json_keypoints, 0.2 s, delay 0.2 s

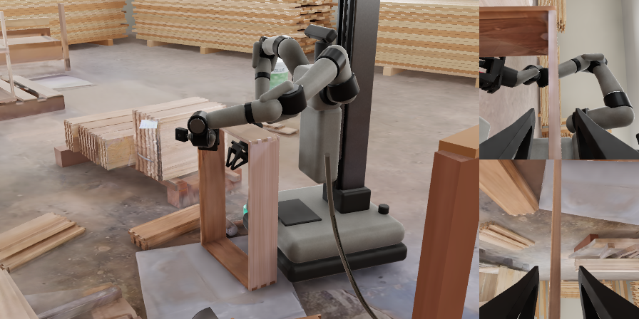R 253 -214 323, 66 10 -75, -18 98 -2, 35. L 387 -25 549, -49 -87 3, 0 3 100, 36. Camera 939 1686 1087, -33 -88 -34, -93 36 0
{"right": {"points": [174.7, -226.5, 412.6, 258.3, -241.3, 323.4, 248.6, -186.7, 322.4]}, "left": {"points": [445.1, 79.5, 545.5, 386.8, -24.4, 576.6, 386.8, -26.2, 521.1]}}

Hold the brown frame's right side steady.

{"right": {"points": [171.6, -228.2, 415.4, 257.0, -243.5, 328.0, 247.8, -188.3, 327.2]}, "left": {"points": [454.1, 80.5, 541.6, 398.0, -24.8, 572.6, 397.5, -26.1, 516.5]}}
